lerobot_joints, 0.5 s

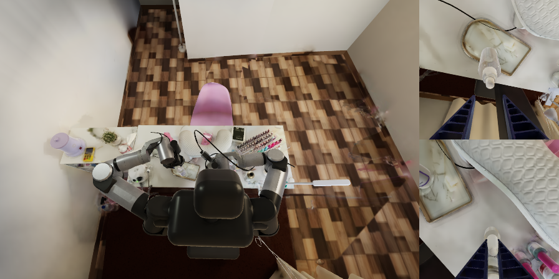R joints -73 -41 76 -123 -52 74 -38, 302 6 111, 26 29 -92, 76 -65 0, 14. L joints -67 81 -54 -131 94 87 7, 261 214 211, -1 -2 -100, 26 -96 2, 41. Camera 26 -4 1234, 38 2 -92, 2 -100 -1
{"right_j1.pos": -73.5, "right_j2.pos": -41.5, "right_j3.pos": 76.3, "right_j4.pos": -122.6, "right_j5.pos": -52.0, "right_j6.pos": 73.5, "right_j7.pos": -38.3, "right_grip.pos": 13, "left_j1.pos": -67.2, "left_j2.pos": 81.5, "left_j3.pos": -53.6, "left_j4.pos": -131.1, "left_j5.pos": 94.1, "left_j6.pos": 86.9, "left_j7.pos": 6.5, "left_grip.pos": 39}

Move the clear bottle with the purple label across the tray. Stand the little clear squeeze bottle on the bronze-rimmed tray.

{"right_j1.pos": -78.5, "right_j2.pos": -31.2, "right_j3.pos": 76.6, "right_j4.pos": -110.6, "right_j5.pos": -60.1, "right_j6.pos": 68.9, "right_j7.pos": -59.8, "right_grip.pos": 7, "left_j1.pos": -66.3, "left_j2.pos": 86.5, "left_j3.pos": -52.4, "left_j4.pos": -118.3, "left_j5.pos": 97.4, "left_j6.pos": 87.0, "left_j7.pos": 7.9, "left_grip.pos": 51}
